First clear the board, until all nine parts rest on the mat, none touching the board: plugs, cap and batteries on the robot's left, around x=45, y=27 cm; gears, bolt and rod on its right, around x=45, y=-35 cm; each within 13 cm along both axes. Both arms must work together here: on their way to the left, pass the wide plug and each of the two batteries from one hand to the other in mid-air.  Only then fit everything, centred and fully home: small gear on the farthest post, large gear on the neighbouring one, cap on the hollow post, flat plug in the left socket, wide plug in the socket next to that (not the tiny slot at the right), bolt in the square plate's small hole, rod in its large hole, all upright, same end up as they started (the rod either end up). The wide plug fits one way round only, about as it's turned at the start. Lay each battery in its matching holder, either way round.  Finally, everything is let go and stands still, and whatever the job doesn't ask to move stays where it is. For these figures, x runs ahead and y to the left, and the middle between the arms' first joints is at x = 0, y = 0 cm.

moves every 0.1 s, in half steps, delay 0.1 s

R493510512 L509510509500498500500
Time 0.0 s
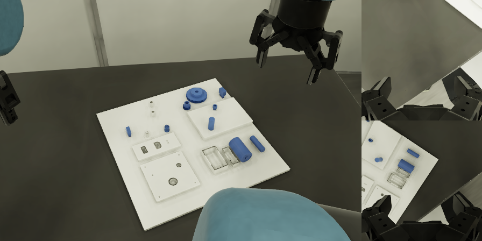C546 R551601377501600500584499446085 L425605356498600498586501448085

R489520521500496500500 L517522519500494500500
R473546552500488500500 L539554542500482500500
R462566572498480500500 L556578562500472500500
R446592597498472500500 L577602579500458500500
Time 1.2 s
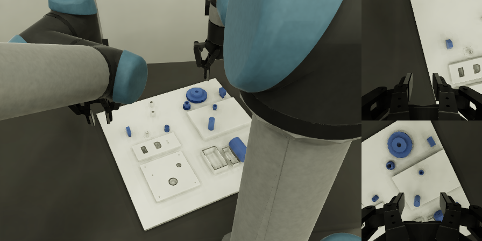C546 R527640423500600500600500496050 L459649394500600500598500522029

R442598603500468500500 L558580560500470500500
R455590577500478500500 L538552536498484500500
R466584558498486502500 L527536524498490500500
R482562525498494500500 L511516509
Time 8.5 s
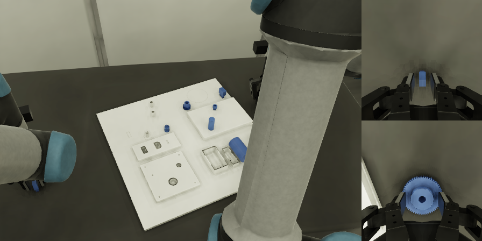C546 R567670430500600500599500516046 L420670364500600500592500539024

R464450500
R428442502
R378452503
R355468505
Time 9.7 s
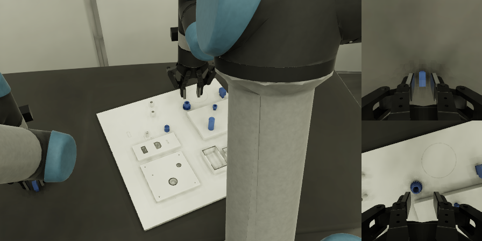C546 R511661430500600499599500516033 L420670365500600500592500539024

R498518502
R498508500
hold
hold
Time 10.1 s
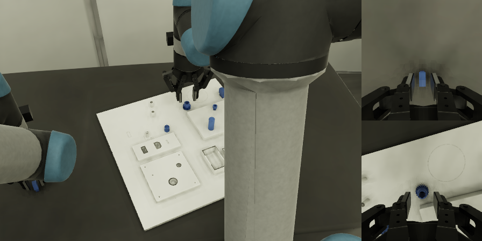C546 R509664430500600500599500516033 L420670365500600500592500539024

R500508500
R500518500
R500524500
R500522500
R500514500
R500510500
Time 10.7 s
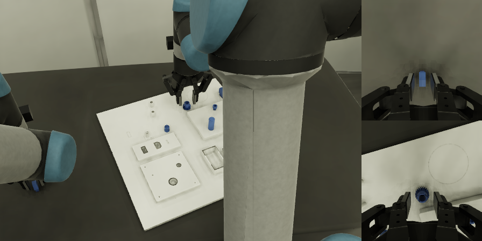C546 R509667431500600500599500516033 L420670365500600500592500539024

R500506498500500500493
R500504498500500500493
R500500498500500500486
R500498500500500500492
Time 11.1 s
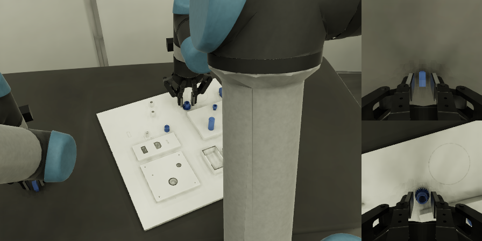C546 R509669430500600500599500516026 L420670365500600500592500539024

R500498500500500500477
R500498500500500500483
R500498500500500500486
R500498500500500500487
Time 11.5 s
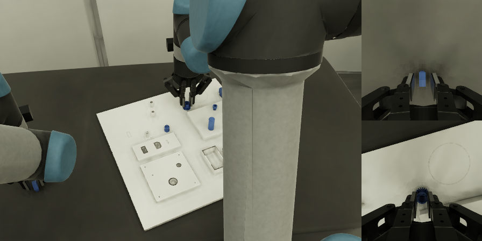C546 R509669430500600500599500516014 L420670365500600500592500539024

R500498500500500500487
R500498500500500500487
R500484502 L500482500
R500470502 L500464498
R526448494 L523452513
R553438483 L546458527
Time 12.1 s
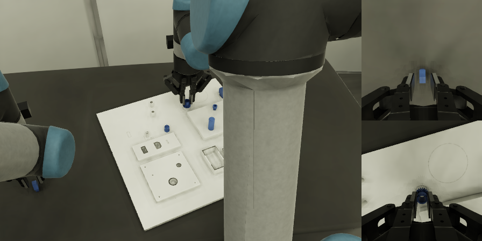C546 R509666430500600499599500516014 L420668365500600500592500539024

R602448470 L577476547
R627470462 L591490552
R647490453 L601500556500500500506
R647496453 L601500556500498500506
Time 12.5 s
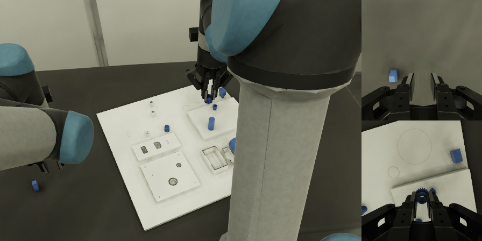C546 R527658425500600499599500516014 L433663372500600500592500539024

R647500453 L599502556500498500506
R649500455 L599502556
R639508458 L599504556
R631516460 L601504556
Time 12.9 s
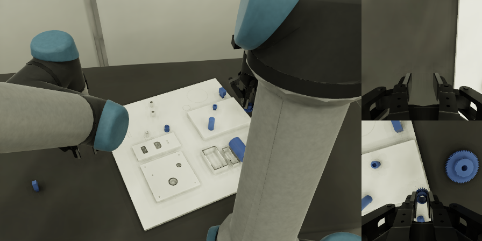C546 R553658416500600499599500516014 L450663383500600500592500540030

R596536470 L601504556
R567548478 L601504554
R531546490 L599504554
R512536495 L599504554500498500500
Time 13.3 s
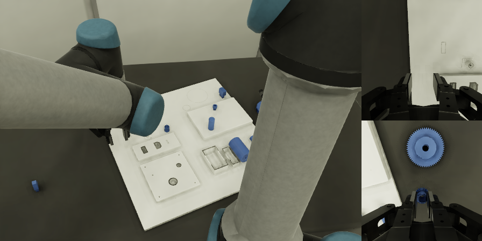C546 R569664412500600500599500516014 L468663393500600500592500540030

R502520498 L599504554
R500512498 L601504554
R500504498 L589506548
L580504541
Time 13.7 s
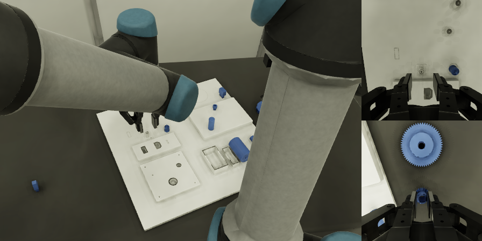C546 R570667411500600500599500516014 L485663404500600501591500541030

L555504525
L539504516
L516504505
L508504500
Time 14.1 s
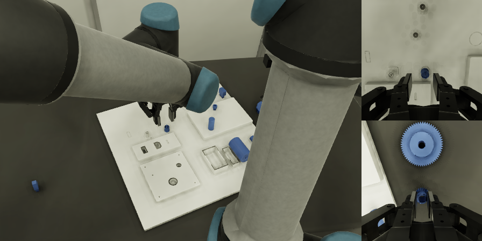C546 R570667411500600500599500516014 L494664409500600501591500541030

L502502496
L502502498
L502502498
L502502498
L502502496
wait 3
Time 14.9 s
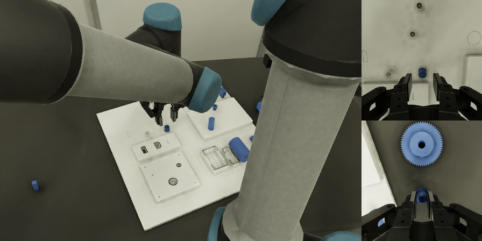C546 R570667411500600500599500516014 L495664409500600500591500541030

R500506500 L500512500
R500514500 L500522500
R502516500 L500530500
R502514500 L500530500
R500508500 L500524500
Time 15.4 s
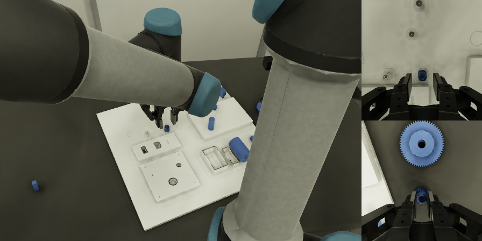C546 R570669411500600500599500516014 L495667409500600500591500541030

R500506500 L500518500
L500512498
L500510498
R500500500500500500515 L500506498500500500493
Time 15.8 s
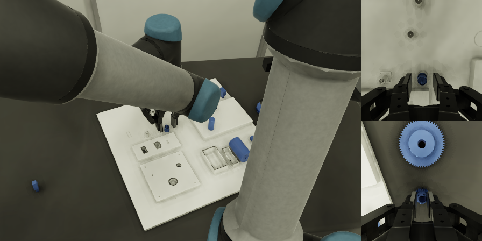C546 R570670411500600500599500516014 L495670409500600500591500541030

R500500500500500500515 L500502500500500500493
R500500500500500500515 L500500500500500500487
R500500500500500500506 L500500500500500500493
L500500500500500500478
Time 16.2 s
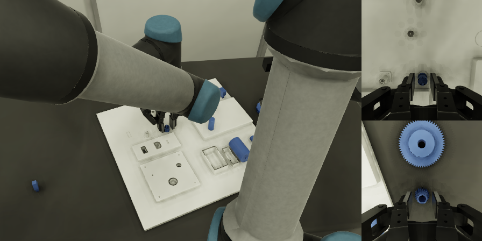C546 R570670411500600500599500516029 L495671409500600500591500541020

L500500500500500500483
L500500500500500500485
L500498500500500500488
L500498500500500500488
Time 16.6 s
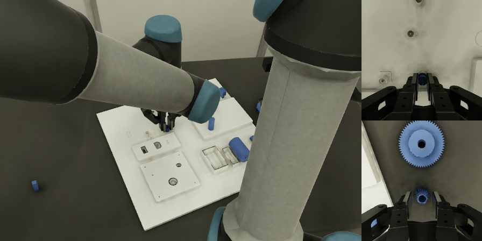C546 R570670411500600500599500516029 L495671409500600500591500541012

L500498500500500500488
R500486500 L498484500
R500472500 L498472500
R485452517494496498500 L468452496
R468444534486494495500 L436444494
R444456559475488490500 L389452487
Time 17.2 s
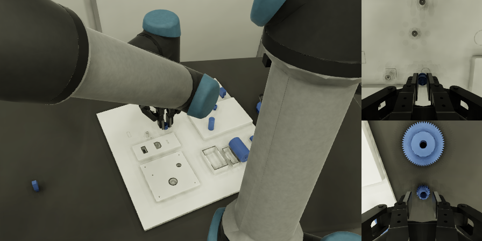C546 R569665412500600497599500517029 L492666408500600500591500541012

R432476568467486488500 L365470484
R423494577459480483500 L347488481
R423496575453480483500 L347492483
R423500575449478483500 L349494483
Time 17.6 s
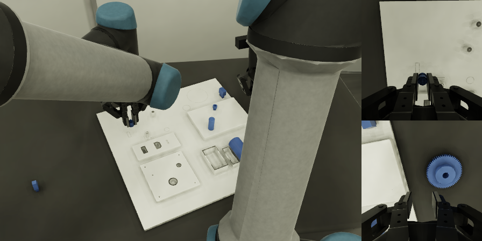C546 R557661424510597476596497527029 L469662405500600500591501541012

R423500575447478483500 L349494483
R423500575451478483500 L349494481
R423500575453478483500 L347494481
R432500566465484488500 L355498481
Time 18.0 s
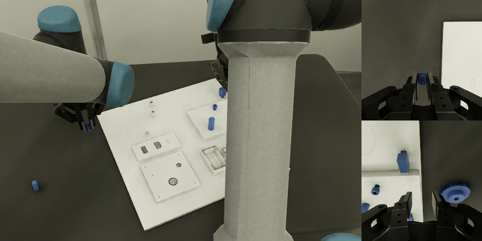C546 R545661436523584452592498539029 L445662402500600500591501541012

R440502560473486490500 L363502484
R460500540484494493500 L397520488
R470502528490496495500 L424534491
R487500511 L464540494
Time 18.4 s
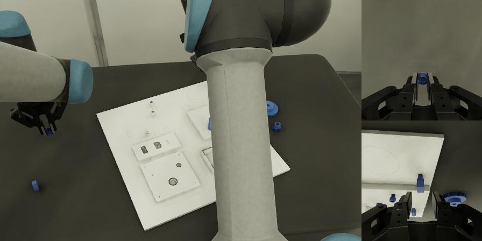C546 R534661446533572439588500548029 L421663399500600500591500541012

R494500506 L484532497
L498516498
L498506500
hold
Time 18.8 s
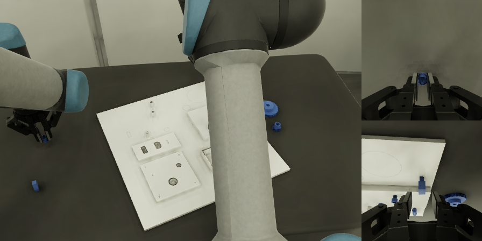C546 R533661448534571438588500548029 L417669398500600500591500541012

hold
R496506506 L498506500
R493512512 L498512500
R494526508 L500516498
R498532500 L500514498
R505534488 L500510498
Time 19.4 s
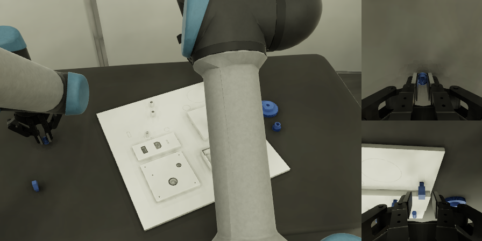C546 R532663449534571438588500548029 L417670398500600500591500541012

R509528483 L500508500
R509520483
R507512488
R504506494 L500500500500500500515
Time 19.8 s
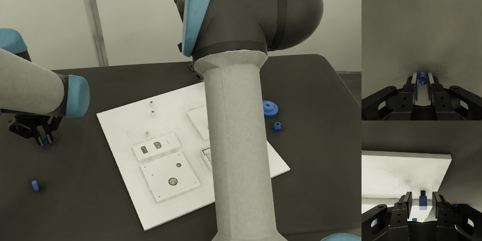C546 R533669446534571438588500548029 L417672398500600500591500541012

R504502496 L500500500500500500515
R504498500500498500493 L500500500500500500515
R504496500500498500493 L500500500500500500507
R504494500500498500487
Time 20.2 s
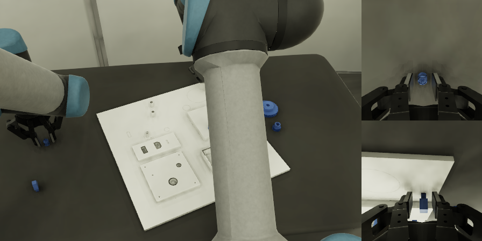C546 R533670446534570438588500548028 L417672398500600500591500541027

R502496500500500500492
R502496502502500500479
R502496502502500500485
R502498500500500500487
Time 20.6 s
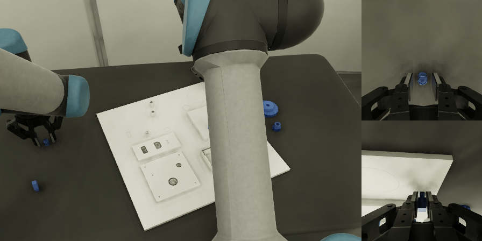C546 R534670446534571438587500549012 L417672398500600500591500541027

R500498500500500500489
R500500500500500500489
R500502500500500500489
hold
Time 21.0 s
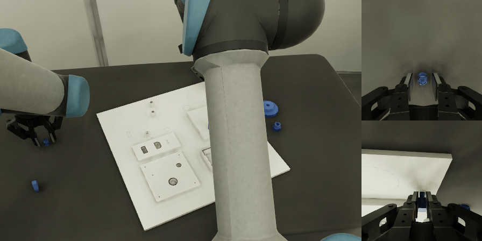C546 R534669446534571438587500549011 L417672398500600500591500541027

R500486500 L500480500
R500474500 L500460500
R481446485500514500490 L524428501508520494500
R464428468500530500490 L548412503519540489500
